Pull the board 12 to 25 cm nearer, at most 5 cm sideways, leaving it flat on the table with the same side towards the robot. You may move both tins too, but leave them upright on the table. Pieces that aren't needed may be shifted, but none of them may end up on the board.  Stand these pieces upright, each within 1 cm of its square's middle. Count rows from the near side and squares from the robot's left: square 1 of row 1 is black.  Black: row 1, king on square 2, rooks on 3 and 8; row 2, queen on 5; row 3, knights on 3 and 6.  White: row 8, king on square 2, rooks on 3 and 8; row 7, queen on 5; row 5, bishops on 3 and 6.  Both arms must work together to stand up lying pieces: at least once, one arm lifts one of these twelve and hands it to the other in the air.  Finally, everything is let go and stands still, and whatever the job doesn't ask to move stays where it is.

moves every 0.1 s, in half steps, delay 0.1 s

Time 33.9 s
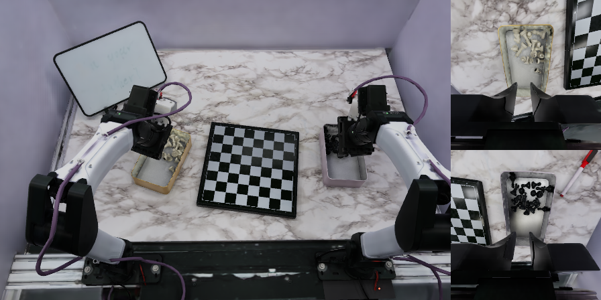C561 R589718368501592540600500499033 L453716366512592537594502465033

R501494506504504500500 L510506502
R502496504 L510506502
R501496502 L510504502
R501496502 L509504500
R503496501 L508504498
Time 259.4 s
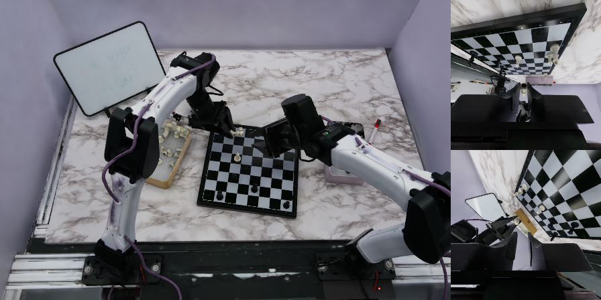C561 R522703369457574552529566430027 L505712379537591482531506595018

R469496535510498506500 L512494489494502492490
R470498534509498504500 L509496491495502496490
R475494529509498504500 L505498493
R476488527509498504500 L504500495
R476482524510498506500
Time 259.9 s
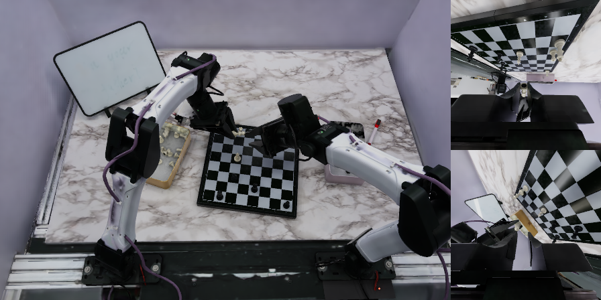C561 R520705371457574552529566430027 L507711377540589479532508594018

R478482523510498506500
R478482523510498506500
R478484523509498504500 L497500504
R481484519509498504500
R486486516506500503500
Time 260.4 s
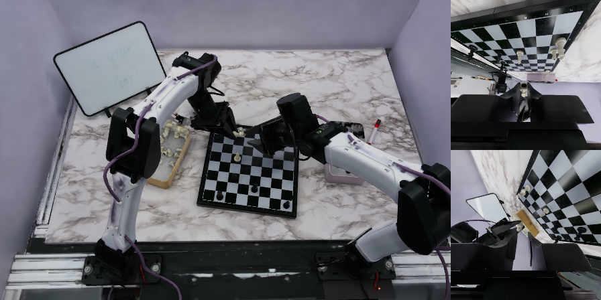C561 R518704373455572553528568432027 L507711377540589479532508594018

R493490508
R498496505
hold
R503504501
R504504500
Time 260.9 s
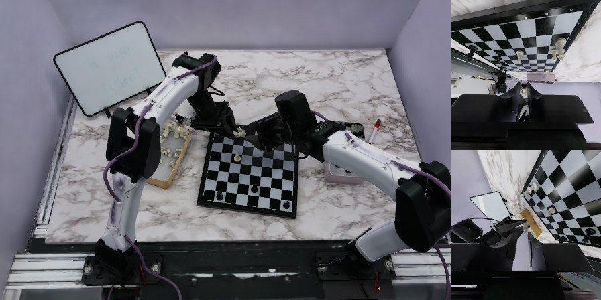C561 R517702374454570555527570434027 L507711377540589479532508594018

R504502498
hold
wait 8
R502502495
R502500492
R496506497499498498500
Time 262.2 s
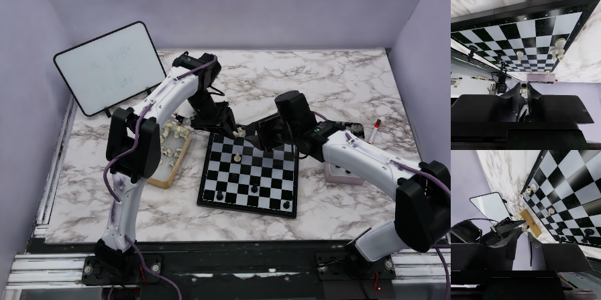C561 R517703374455570555527569433027 L507711377540589479532508594018

R495512503
R494514506496498497500
R491518509
R490520512
R491516509496498497500
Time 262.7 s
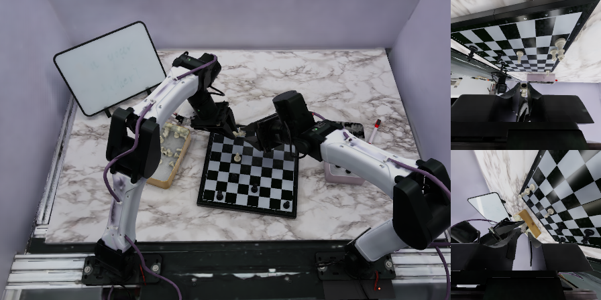C561 R517705374456572554528568432027 L507711377540589479532508594018

R490514510
R489512513
R490512510499498498500
R492510506
R492502506
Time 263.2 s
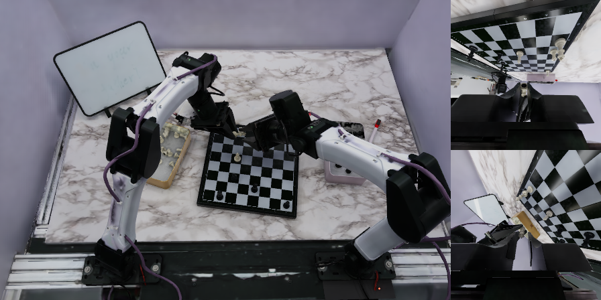C561 R516707375457574552529566431027 L507711377540589479532508594018

R494500506
R496500505
R496502505
R497502504
R497502504
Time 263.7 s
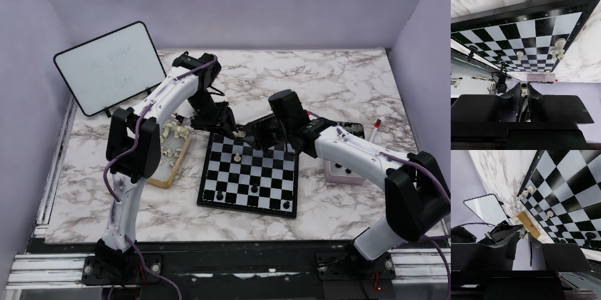C561 R515707375456573552529566431027 L507711377540589479532508594018

hold
hold
R498496501
R498496501
R498496501
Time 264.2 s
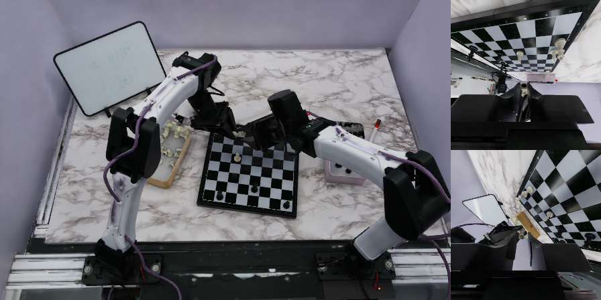C561 R515707376457574552530566431027 L507711377540589479532508594018

R498496501
hold
hold
hold
R500498500500500500473
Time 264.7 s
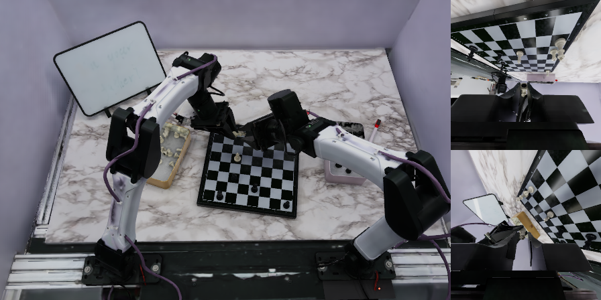C561 R515707376456573552530566432027 L507711377540589479532508594018

R500500500500500500473
R500500500500500500484
R500500500498500501489
R500500500498500501489
R500500500500500500489
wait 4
L500500500500500500514
L500500500500500500512
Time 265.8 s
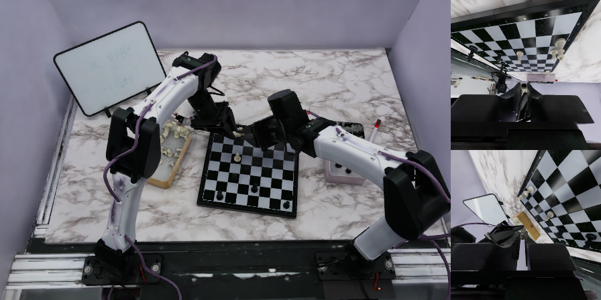C561 R515707376456573552530567432012 L507711377540589479532508594018

L500500500500500500511
hold
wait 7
L491480505
L482460509
L472446511502502499500
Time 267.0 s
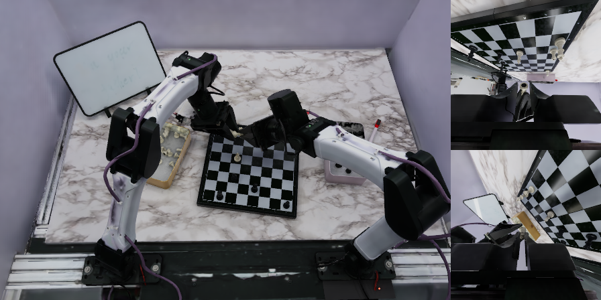C561 R515707376456573552530567432012 L507710378540589479533507594029

L461442507503506501500
R506506503496500488490 L447458499508516502500
R511512508494498476490 L443472494515526503500
R519518510491498462490 L438484490522536507500
R530532509489498449490 L436480491530540505500
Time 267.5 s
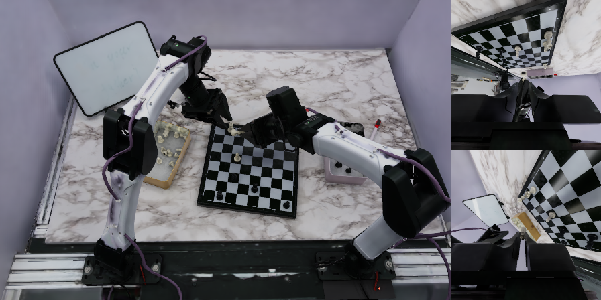C561 R514705378459575552533565432012 L500702381539590483541499591029

R539544502486498440490 L434474492536544504500
R549550499484498436490 L434470492538546503500
R554550496482498432490 L437470493542546503500
R558548494482498432490 L443478494545546503500
R561546495482498432490 L446490492543548504500
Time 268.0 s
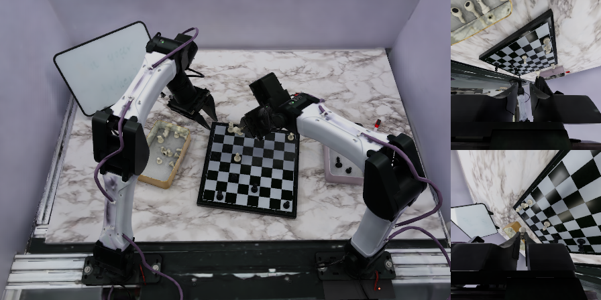C561 R516709383482586547552549430012 L489700380534593490562486577029

R562544492483498430490 L449496498544548506500
R563542491483498430490 L452502503544548506500
R566540492482498428490 L452506503545546508500
R568538491484500432490 L453508505546546510500
R572538491483500434490 L453508505548546509500
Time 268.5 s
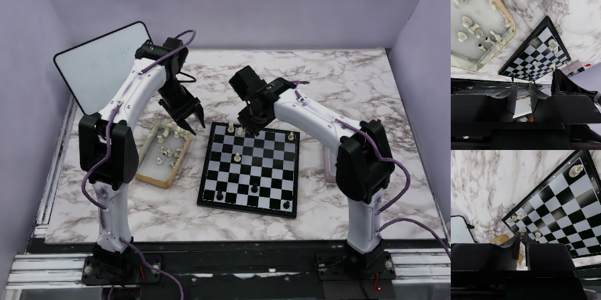C561 R519714386506590542565529429012 L482703378530595497580477556029

R573542488485502447490 L455508508549546510500
R570544490489504458490 L456510510547546511500
R559532487491504471490 L456510512546546514500
R551520489495504478490 L456512512547546516500
R544518485494504480490 L454514511545546517500
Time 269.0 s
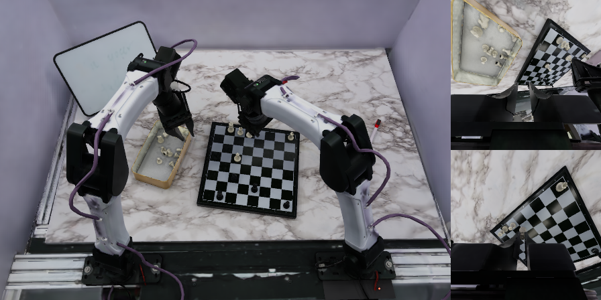C561 R524720387523589539568514428012 L475708376525596508593474527029

R542518485494502480490 L455514513546544519500
R541518483492502481490 L454512515546544519500
R541518483492502481490 L455514517545544521500
R537516485493502483490 L458510518543542520500
R528510489493502488490 L461508521540538520500
